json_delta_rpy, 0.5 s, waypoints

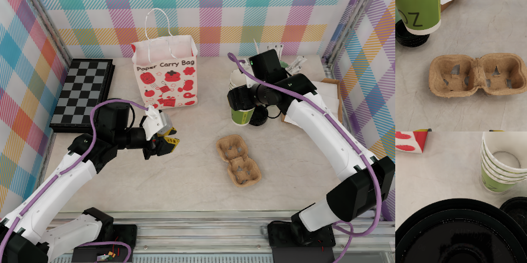R 359 -136 265, 57 23 -79, 37 -93 0, 72. L 222 76 255, 27 -85 -45, -95 -31 1, 29. Camera -171 2 949, 51 1 -86, 0 -100 -1

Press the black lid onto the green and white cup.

{"right": {"position": {"x": -68.8, "y": 22.1, "z": -60.5}, "rotation": {"roll": 1.0, "pitch": -2.7, "yaw": 1.0}, "grip": 0.73}, "left": {"position": {"x": 0.4, "y": 0.5, "z": 0.0}, "rotation": {"roll": 0.0, "pitch": 0.0, "yaw": 0.1}, "grip": 0.32}}
